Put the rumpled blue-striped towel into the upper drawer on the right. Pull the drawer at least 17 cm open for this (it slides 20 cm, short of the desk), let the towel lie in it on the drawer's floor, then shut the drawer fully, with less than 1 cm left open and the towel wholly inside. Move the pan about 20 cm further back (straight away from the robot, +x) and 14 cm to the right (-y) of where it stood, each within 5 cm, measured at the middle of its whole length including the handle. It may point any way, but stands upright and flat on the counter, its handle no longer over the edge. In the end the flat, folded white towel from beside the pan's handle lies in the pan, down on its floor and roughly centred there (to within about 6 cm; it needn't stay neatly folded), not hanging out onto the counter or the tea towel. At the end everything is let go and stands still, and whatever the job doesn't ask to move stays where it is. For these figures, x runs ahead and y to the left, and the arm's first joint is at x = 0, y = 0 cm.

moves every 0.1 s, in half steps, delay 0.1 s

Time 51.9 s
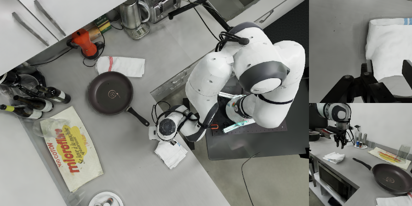C579 R519769245504599487571488431045e570617302

R524500476494496499500
R522502486
R516500495
R509500498
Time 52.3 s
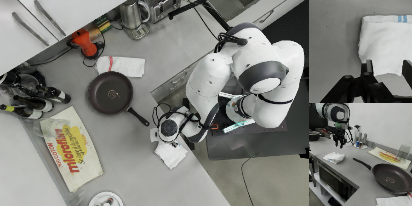C579 R521769242504599484573486433045e570617302

hold
hold
R498498504
R498498504
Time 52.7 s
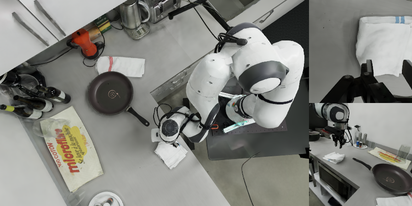C579 R522769241505598483573485433045e570617302

R500498503
R500498503
R500498503
R500498503
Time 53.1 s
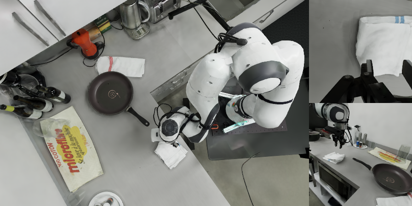C579 R522769241505598483573485433045e570617302

R500498503
R500498503
hold
hold
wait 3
